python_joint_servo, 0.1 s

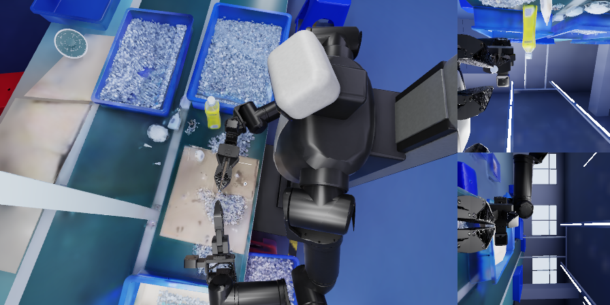R joints 7 -14 36 -106 -11 -6 53, 248 172 213, 3 99 12, 100 -3 -2, 3. L joints 19 36 24 -97 63 89 -81, 246 231 214, 26 -94 23, -1 24 97, 27. Camera 192 299 1047, 6 -30 -95, -98 -19 0
right.servo_j([0.117, -0.244, 0.621, -1.850, -0.187, -0.109, 0.921])
right.gripper.move(0.003)
left.servo_j([0.336, 0.624, 0.411, -1.689, 1.104, 1.559, -1.413])
left.gripper.move(0.027)

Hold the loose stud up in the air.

right.servo_j([0.091, -0.223, 0.643, -1.805, -0.198, -0.147, 0.930])
right.gripper.move(0.000)
left.gripper.move(0.028)
